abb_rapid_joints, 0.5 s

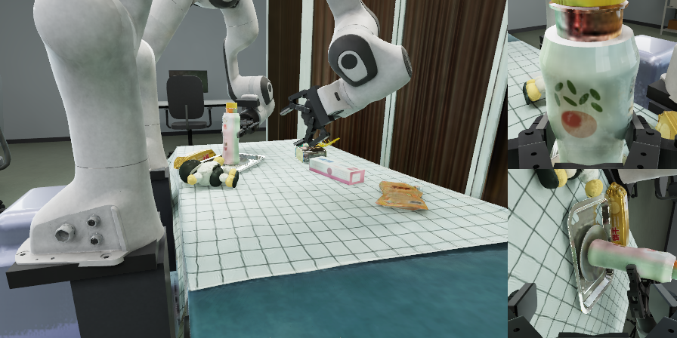R joints 2 23 10 -121 51 103 79, 412 22 160, -51 70 -49, -29 39 87, 85. L joints 4 35 22 -123 -31 77 133, 293 274 113, -61 -75 -25, -78 63 0, 50. Camera 105 -795 280, 23 94 -26, 97 -24 -1
T_ROB_R: MoveAbsJ [2.0,23.1,9.9,-121.3,50.6,103.0,79.2], vmax, fine, tool0;
T_ROB_R: g_MoveTo 85.0;
T_ROB_L: MoveAbsJ [4.3,34.8,21.9,-122.6,-31.2,77.1,132.9], vmax, fine, tool0;
T_ROB_L: g_MoveTo 50.4;

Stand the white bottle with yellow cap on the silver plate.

T_ROB_R: g_MoveTo 84.7;
T_ROB_L: MoveAbsJ [4.8,36.8,21.3,-121.7,-31.5,78.1,133.7], vmax, fine, tool0;
T_ROB_L: g_MoveTo 10.2;
